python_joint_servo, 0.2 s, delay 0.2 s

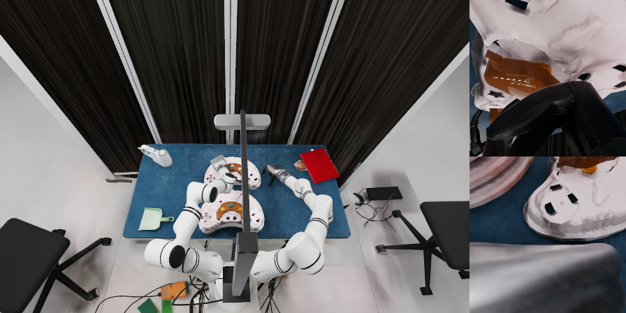R joints 48 -99 37 -38 16 -12 -90, 530 -180 18, -20 61 -77, 97 24 -7, 75, tips -19 82 133, -29 142 144, -35 81 101, -52 80 94, -58 82 63. L joints -104 -110 14 -35 -73 39 48, 575 48 64, 19 -54 -82, 91 41 -6, 49, tips 10 86 130, 24 126 148, 29 81 93, 42 77 76, 60 72 74. Camera -174 23 1278, 56 -1 -83, 1 -100 2
right.servo_j([0.831, -1.734, 0.640, -0.666, 0.276, -0.206, -1.563])
right.gripper.move(0.075)
right.move_thumb(-0.019, 0.082, 0.133)
right.move_index(-0.029, 0.142, 0.144)
right.move_middle(-0.035, 0.081, 0.101)
right.move_ring(-0.052, 0.080, 0.094)
right.move_little(-0.058, 0.082, 0.063)
left.servo_j([-1.815, -1.924, 0.237, -0.609, -1.276, 0.676, 0.831])
left.gripper.move(0.049)
left.move_thumb(0.010, 0.086, 0.130)
left.move_index(0.024, 0.126, 0.148)
left.move_middle(0.029, 0.081, 0.093)
left.move_ring(0.042, 0.077, 0.076)
left.move_little(0.060, 0.072, 0.074)

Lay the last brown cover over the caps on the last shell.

right.gripper.move(0.080)
right.move_index(-0.029, 0.141, 0.144)
left.servo_j([-1.808, -1.943, 0.240, -0.591, -1.274, 0.673, 0.834])
left.gripper.move(0.028)
left.move_thumb(0.010, 0.086, 0.131)
left.move_middle(0.029, 0.081, 0.092)
